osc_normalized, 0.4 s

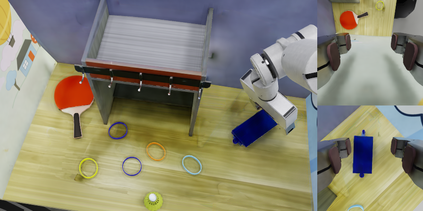R 558 -346 146, 25 -33 -91, -72 -69 6, 101. L 427 433 514, -1 -3 -100, -100 0 0, 102. Camera 61 -51 1092, 45 7 -89, 15 -99 0

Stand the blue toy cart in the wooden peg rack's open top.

[-0.028, 0.139, -0.347, 0.100, -0.050, -0.103, -1.00, 0.000, 0.000, 0.000, 0.000, 0.000, 0.000, -1.00]
